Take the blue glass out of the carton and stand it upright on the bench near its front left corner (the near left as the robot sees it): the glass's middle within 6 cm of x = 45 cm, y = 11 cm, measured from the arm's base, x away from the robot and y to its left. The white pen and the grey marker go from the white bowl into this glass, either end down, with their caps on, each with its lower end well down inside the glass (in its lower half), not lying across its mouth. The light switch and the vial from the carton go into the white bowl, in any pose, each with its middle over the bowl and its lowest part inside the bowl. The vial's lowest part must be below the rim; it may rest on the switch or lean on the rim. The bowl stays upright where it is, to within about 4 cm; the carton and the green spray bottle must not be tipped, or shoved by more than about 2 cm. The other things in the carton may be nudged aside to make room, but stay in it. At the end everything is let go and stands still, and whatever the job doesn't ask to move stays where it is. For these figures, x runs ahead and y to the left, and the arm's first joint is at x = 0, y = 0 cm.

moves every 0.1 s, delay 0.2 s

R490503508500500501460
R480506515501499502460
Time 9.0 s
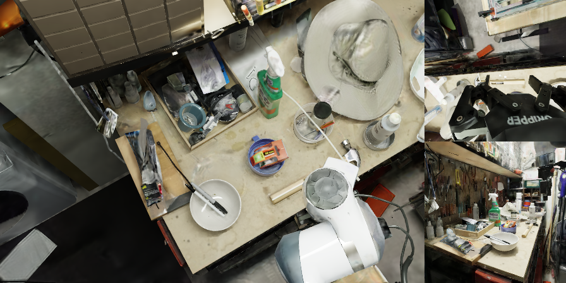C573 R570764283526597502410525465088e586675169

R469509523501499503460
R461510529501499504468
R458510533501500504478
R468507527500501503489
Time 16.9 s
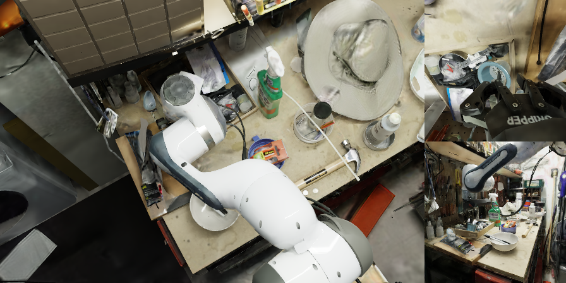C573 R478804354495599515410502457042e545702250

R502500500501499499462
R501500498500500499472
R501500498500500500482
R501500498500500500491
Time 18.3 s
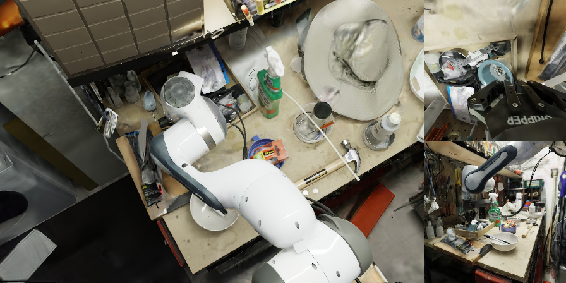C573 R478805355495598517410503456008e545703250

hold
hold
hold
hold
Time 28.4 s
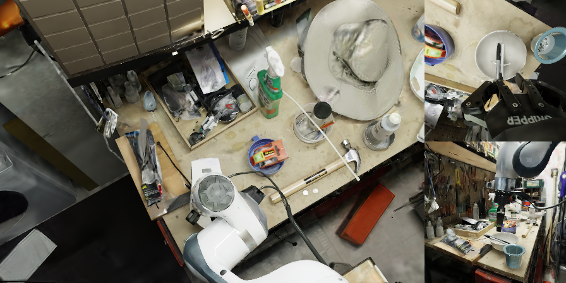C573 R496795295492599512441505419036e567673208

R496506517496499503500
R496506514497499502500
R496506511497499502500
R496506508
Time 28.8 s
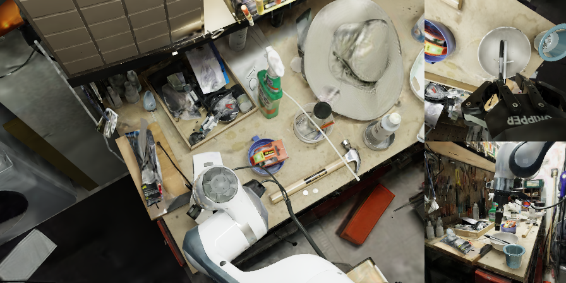C573 R496795298490599510442503419036e566673209

R496506506
R496506506
R496506506
R497505506
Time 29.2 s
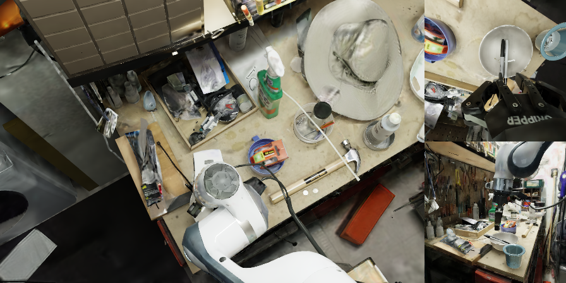C573 R496795299490599510442502419036e565673210

R498504505
R498502503
hold
hold
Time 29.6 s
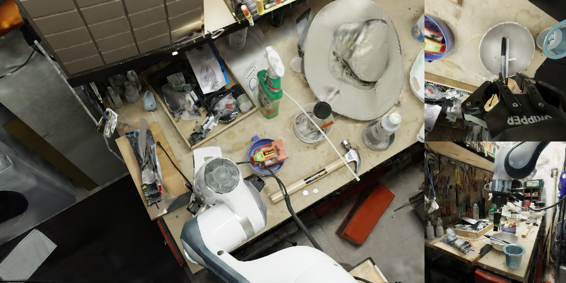C573 R495797300489599508442500418036e564674212

R500499498
R501499498
R501499498
R501499498
R501499498
R501499498
R501499498
R501499498
R501499498
R501499498
R501499498
R501499497
R501500498
R500500498
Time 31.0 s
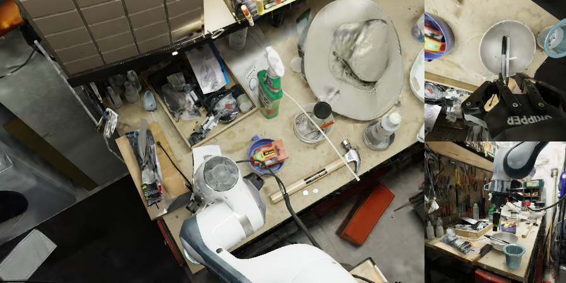C573 R494797301488599508442500418036e564674213

hold
hold
hold
hold
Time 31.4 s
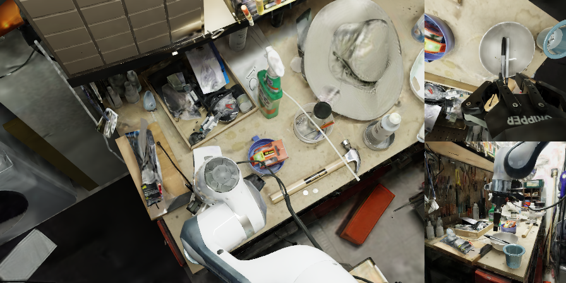C573 R495797300488599508442500418035e564674212

R500511501500501500500
R501519502500502500500
R500520503
R498524506
R496524508
R496523509
R496519509
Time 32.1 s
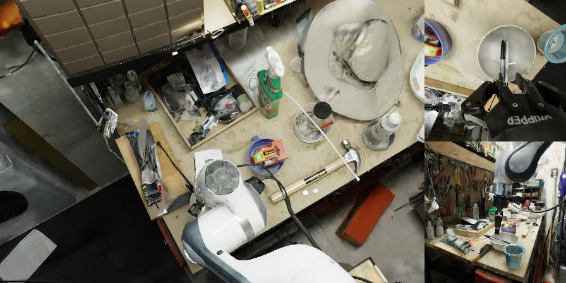C573 R496800299489599507442499418035e563674213

R495517509
R495515509
R495515509
R495515509
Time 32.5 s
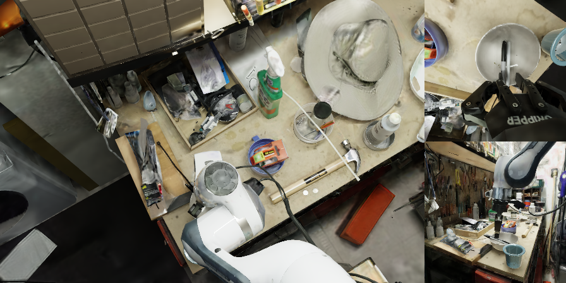C573 R496805299489599507442499419035e561676216

R495516509
R495514508
R495511508
R495508508
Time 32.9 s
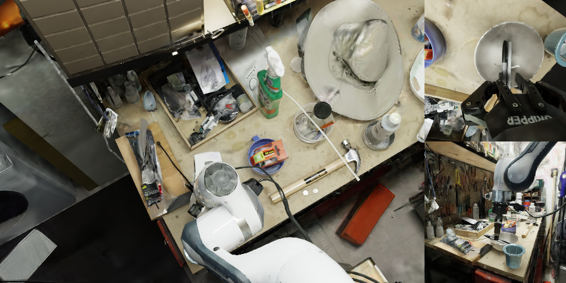C573 R495808299489599507442499419035e560676217

R495506508
R495505508
R495505508
R496505507
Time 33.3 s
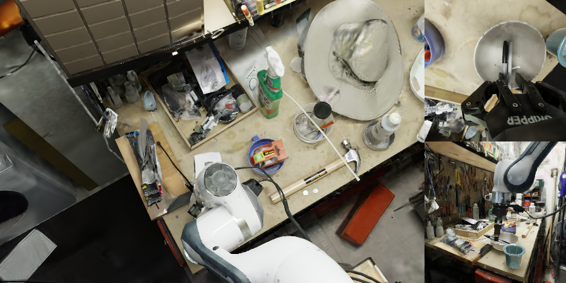C573 R495809300489599507442499419035e559677218

R497504505
R498502504
R498500503500501500464
R499499502500501500464
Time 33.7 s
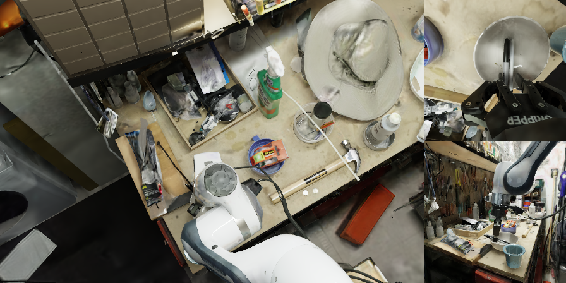C573 R494810301489599508441500419035e559677219

R500499501500501500468
R501499499500501500478
R501499499500500500481
R501499499500500499481
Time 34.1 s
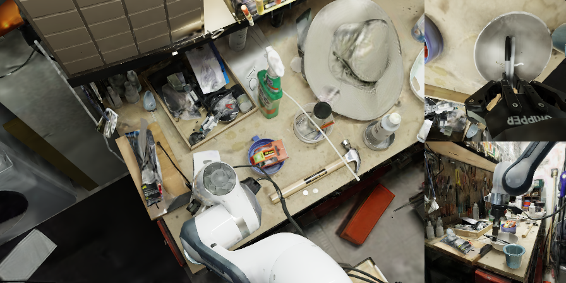C573 R494810302488599508441500419019e558678220

R501499499500500499481
hold
hold
R502500499
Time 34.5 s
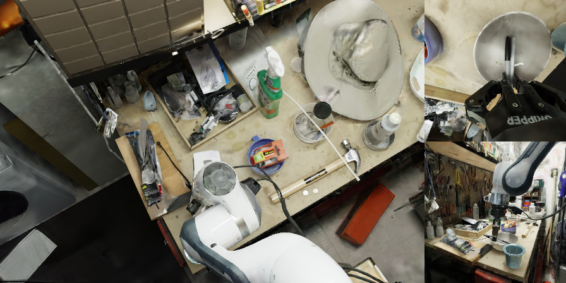C573 R494810302488599508440500420019e558678220

R502500499
R502500499
R502500499
R502499499
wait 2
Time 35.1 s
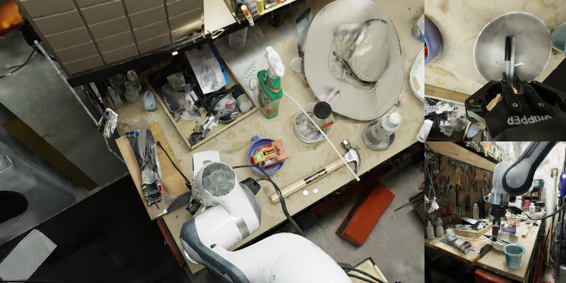C573 R494810301489599509441500420019e558678220

hold
hold
hold
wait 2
R499486497503500504490
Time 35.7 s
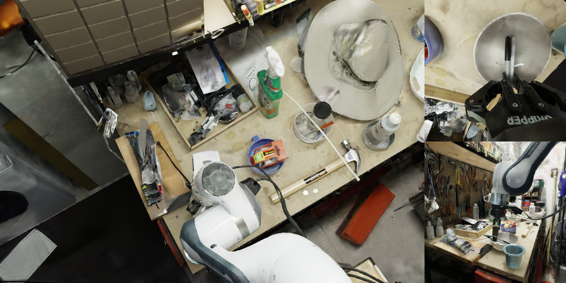C573 R494810301489599508441500419019e558677220

R498472494505500507490
R496452487510500513490
R494437479513500518490
R490438463516499521490
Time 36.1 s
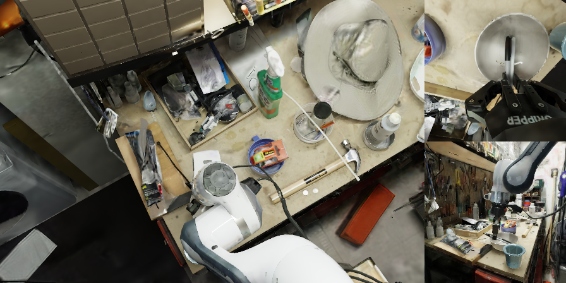C573 R493807302487599510440500420019e560676217

R487444451517498523490
R485460444517498521490
R485474444515498519490
R488483449514499516490
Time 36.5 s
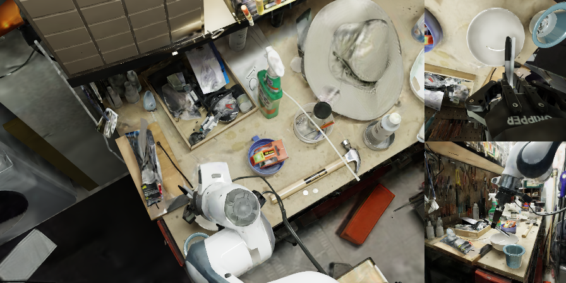C573 R488789294468592523440499420019e570672203

R491491457513500514490
R494496463513500513490
R500508475509500509490
R505519484506500505490
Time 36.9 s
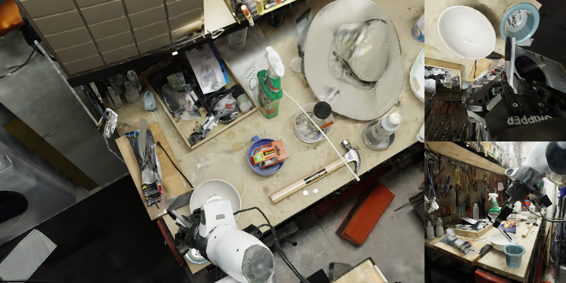C573 R482784280454583532440498420019e578671194

R510526493504500502490
R510528500504501500490
R508523502504501500490
R506520502504501500490
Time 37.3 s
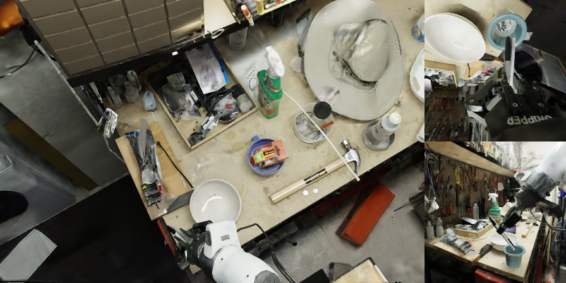C573 R481788272447577536441498419019e582672202

R505516503503501500490
R505514503503501500490
R505509504503502500490
R504507503504502501490
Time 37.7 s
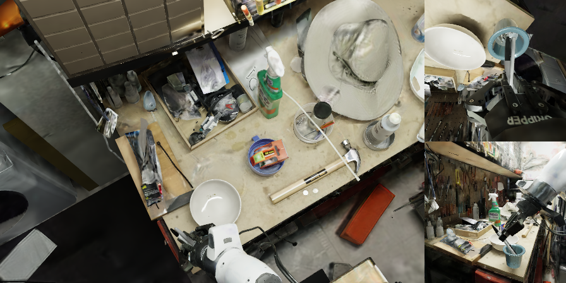C573 R482794271448578535442498419019e579672207

R504507503504501501490
R505508502504501501490
R506509503504501500490
R505507503504501500490
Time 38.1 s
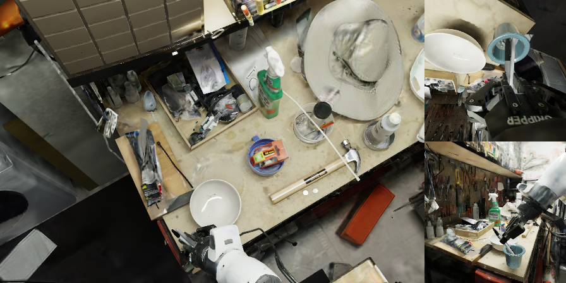C573 R483797271448578536441498419019e577672209

R503504504504501501490
R502502504504501501490
R502500505504501501490
R502499505504501501490
